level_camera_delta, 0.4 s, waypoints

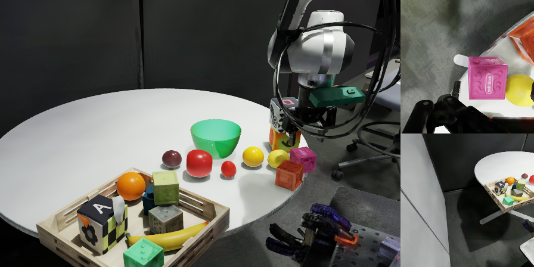R 289 482 926, -2 100 -2, -96 -2 -29, 85. Camera 570, 0 44 90, 100 0 0

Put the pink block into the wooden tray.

R504547501502499498501
